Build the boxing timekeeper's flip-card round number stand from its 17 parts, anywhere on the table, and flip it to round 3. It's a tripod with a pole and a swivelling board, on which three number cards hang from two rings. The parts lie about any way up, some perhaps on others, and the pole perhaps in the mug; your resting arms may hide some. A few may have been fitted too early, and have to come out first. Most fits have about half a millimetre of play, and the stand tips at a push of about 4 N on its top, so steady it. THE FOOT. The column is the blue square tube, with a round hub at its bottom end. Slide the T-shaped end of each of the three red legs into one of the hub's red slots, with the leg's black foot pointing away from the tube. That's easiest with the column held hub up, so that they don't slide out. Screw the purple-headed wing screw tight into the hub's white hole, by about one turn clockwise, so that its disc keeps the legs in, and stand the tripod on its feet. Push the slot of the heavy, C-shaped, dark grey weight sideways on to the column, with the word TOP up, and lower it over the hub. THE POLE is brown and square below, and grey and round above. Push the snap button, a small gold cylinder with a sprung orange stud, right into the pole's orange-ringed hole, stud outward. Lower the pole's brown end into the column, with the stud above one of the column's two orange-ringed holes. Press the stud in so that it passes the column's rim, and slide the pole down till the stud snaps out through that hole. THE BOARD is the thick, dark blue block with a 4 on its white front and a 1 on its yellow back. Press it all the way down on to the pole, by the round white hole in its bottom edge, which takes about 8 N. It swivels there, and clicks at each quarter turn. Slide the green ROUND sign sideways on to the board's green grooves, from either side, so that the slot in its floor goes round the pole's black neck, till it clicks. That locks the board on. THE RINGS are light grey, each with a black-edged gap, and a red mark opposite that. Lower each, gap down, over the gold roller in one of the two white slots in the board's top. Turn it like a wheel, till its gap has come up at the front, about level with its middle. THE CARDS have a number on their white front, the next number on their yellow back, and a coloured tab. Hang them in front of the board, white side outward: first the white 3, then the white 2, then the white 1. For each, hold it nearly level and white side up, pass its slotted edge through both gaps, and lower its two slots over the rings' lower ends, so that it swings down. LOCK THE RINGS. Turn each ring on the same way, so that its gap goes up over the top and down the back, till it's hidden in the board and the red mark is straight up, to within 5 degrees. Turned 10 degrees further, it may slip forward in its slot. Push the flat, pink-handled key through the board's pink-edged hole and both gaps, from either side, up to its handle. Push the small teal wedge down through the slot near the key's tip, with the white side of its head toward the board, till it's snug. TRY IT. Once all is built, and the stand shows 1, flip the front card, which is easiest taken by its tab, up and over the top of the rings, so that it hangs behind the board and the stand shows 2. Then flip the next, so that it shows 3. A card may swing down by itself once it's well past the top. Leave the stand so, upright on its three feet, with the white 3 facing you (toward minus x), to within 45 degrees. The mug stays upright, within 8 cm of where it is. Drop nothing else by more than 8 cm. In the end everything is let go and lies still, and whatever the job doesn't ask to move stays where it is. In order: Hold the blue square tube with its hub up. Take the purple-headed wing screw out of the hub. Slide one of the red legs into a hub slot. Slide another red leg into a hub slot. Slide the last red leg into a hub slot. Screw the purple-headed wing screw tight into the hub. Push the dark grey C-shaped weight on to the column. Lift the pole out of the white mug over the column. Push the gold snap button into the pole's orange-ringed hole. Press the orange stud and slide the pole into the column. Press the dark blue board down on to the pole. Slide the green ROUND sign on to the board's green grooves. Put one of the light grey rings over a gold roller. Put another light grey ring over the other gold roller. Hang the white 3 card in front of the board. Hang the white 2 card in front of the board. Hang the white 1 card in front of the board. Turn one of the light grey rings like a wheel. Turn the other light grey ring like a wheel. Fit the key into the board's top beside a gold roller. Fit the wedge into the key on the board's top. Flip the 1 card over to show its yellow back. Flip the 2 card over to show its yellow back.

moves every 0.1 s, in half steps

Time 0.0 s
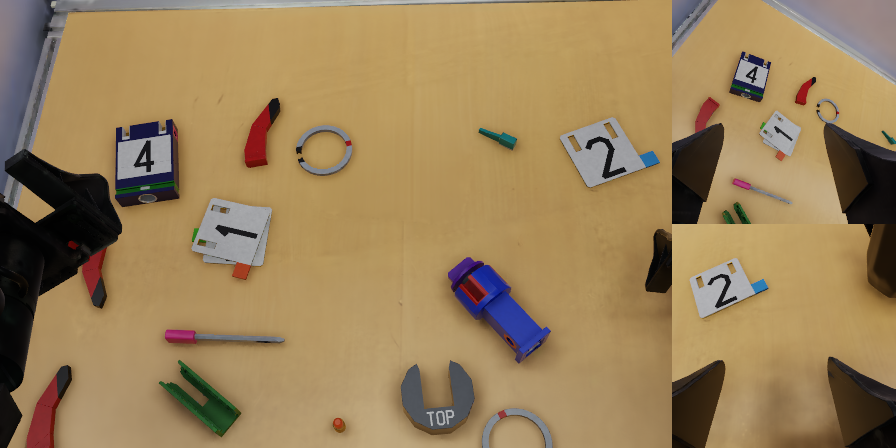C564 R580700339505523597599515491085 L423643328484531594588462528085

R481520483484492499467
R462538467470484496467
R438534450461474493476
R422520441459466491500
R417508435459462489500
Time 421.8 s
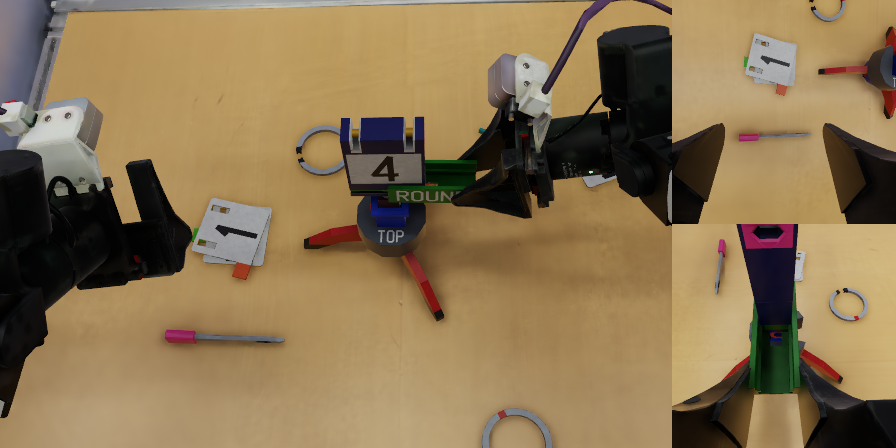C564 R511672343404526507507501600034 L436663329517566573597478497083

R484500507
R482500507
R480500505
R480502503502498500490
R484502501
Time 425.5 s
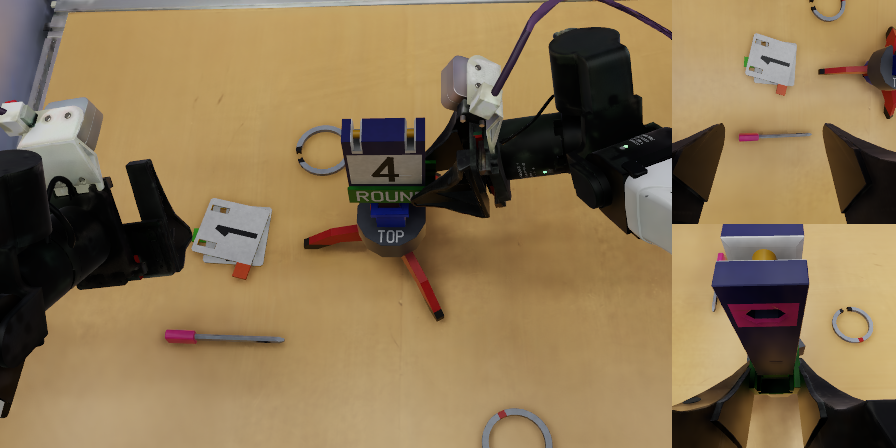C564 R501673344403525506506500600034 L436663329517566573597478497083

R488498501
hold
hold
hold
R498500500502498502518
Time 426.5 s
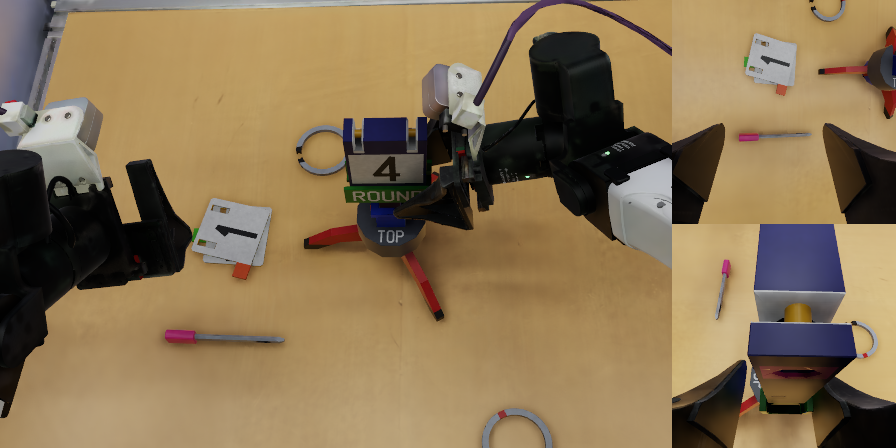C564 R497672342403524503503497600050 L436663329517566573597478497083

R517504507
R536504498496500498500
R555504486494498496500
R573500477488498495500
R580492471485500493500
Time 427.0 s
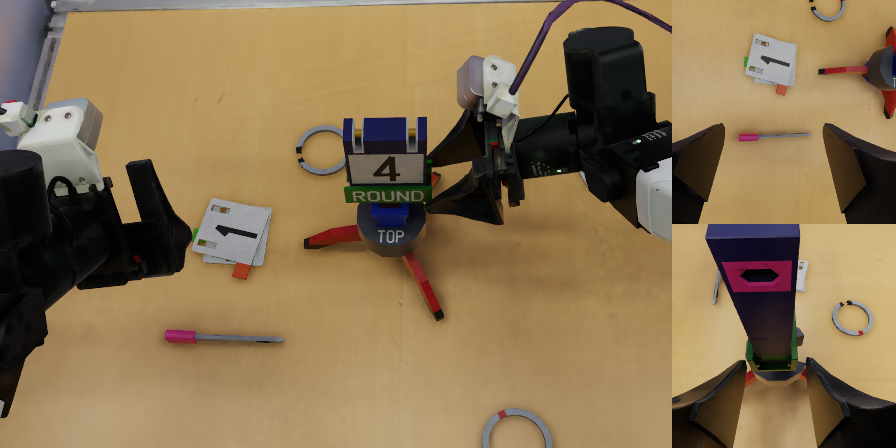C564 R506675344403525505505502600050 L436663329517566573597478497083

R575478447473504484489
R569462427462508478489
R556450406452514465492
R551456390441520452500
R548476376432530436500
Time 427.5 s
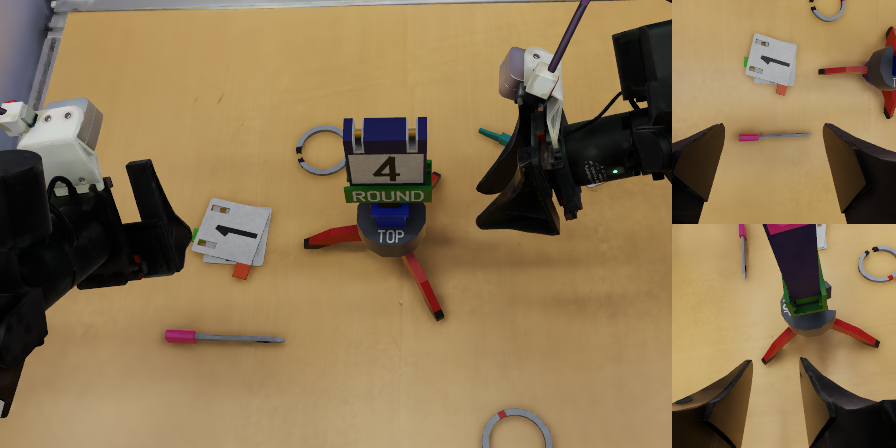C564 R517669334409540504515525596040 L436663329517566573597478497083

R549494366425536423500
R540512357426542415500
R535520359432546408500
R531532364447552403500
R531538370459554399500
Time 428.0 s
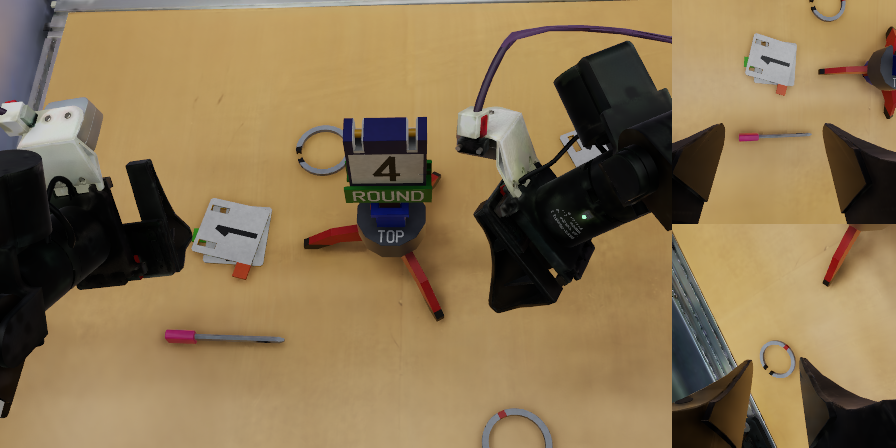C564 R519672311437578497550543575040 L436663329517566573597478497083

R524552378477554399500
R520568382489552402500
R515594391500544412500
R511608403509536421500
R511610431512524439500
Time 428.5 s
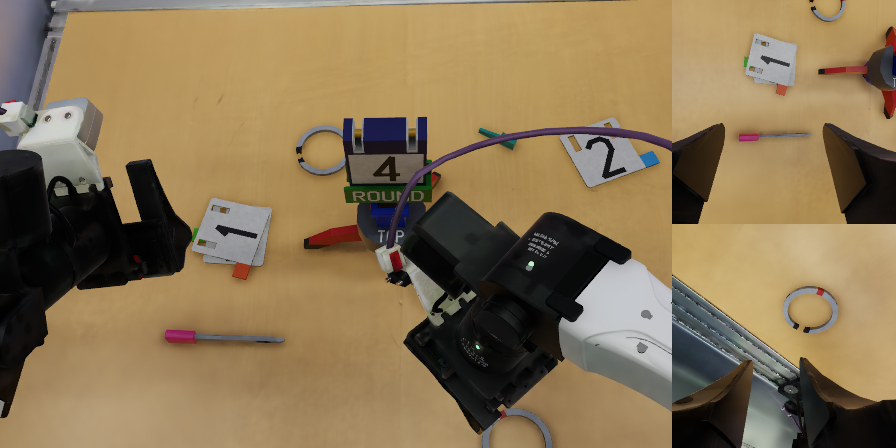C564 R515686287482598496576517563040 L436663329517566573597478497083

R507610457513514457500
R517594481510508469500
R525576490506504478500
R522542499507502485500
R518522503507502489500
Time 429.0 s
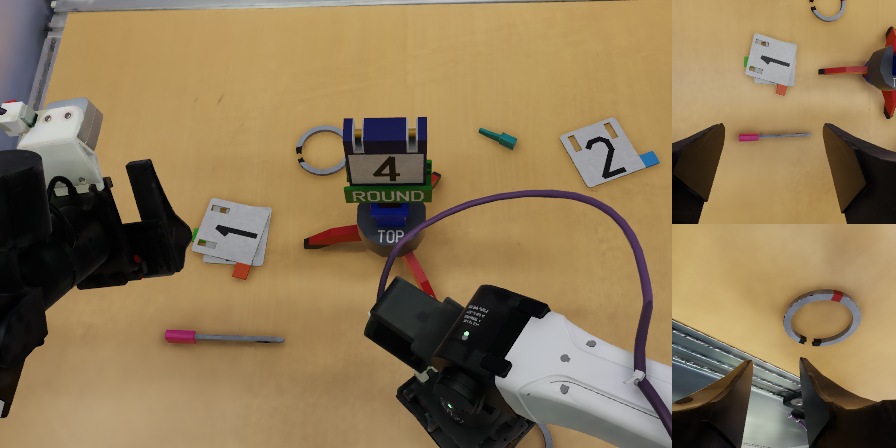C564 R516701281496600496580506560040 L436663329517566573597478497083

R516510503507500491500
R518508503507500489500
R522508499505500488500
R524508498505500488500
R520506497503498490500
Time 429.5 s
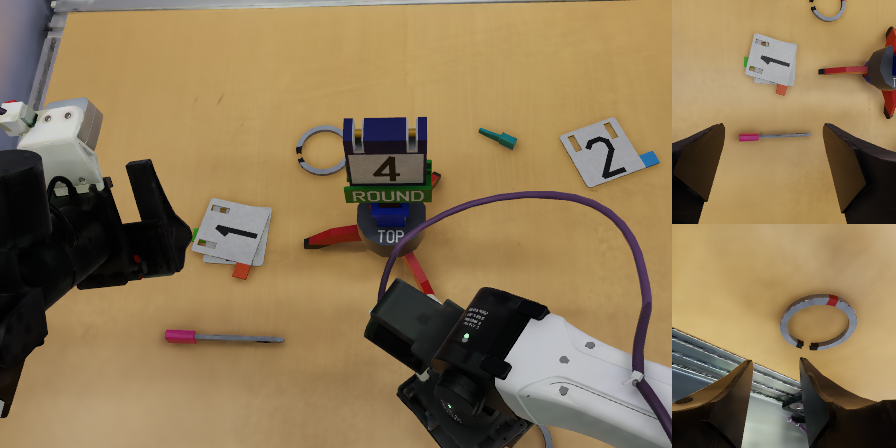C564 R517702282497600498580503560040 L436663329517566573597478497083

R516504497503498492500
R510500497
R506498498
R504498498
R502496498
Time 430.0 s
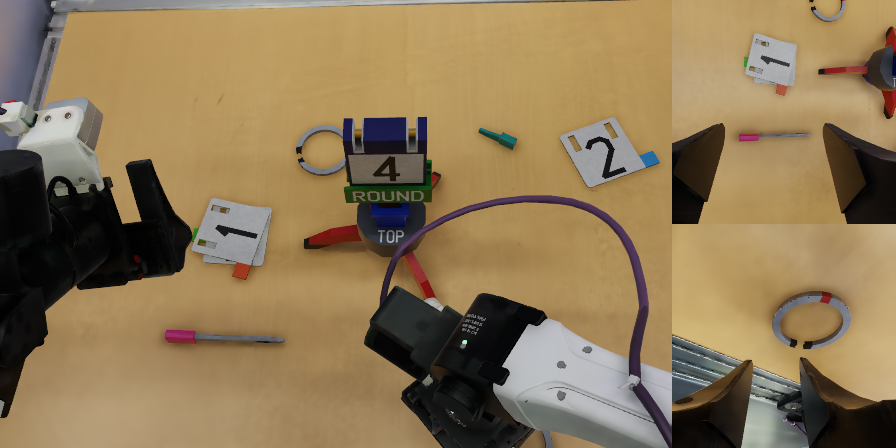C564 R518702282500600500580500560040 L436663329517566573597478497083

R502496498
hold
hold
hold
hold
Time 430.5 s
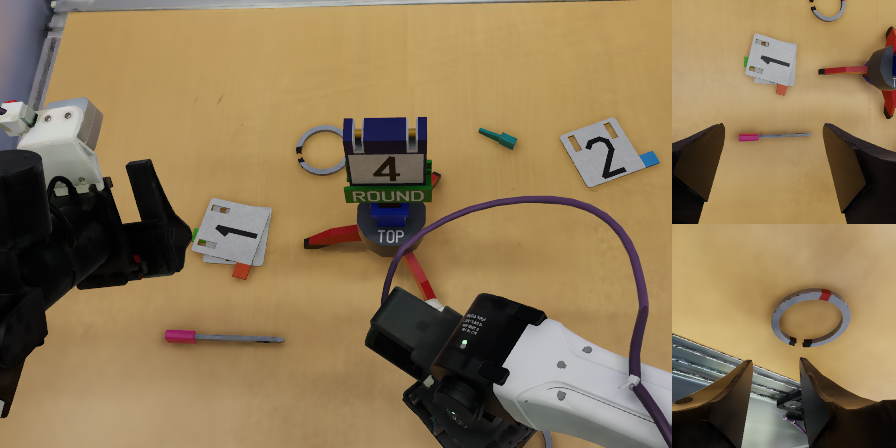C564 R519702281501600499580500560040 L436663329517566573597478497083

R492516505502498506490
R488530507503498508490
R485538509505496510492
R483536511505496510500
R483534511503498508500
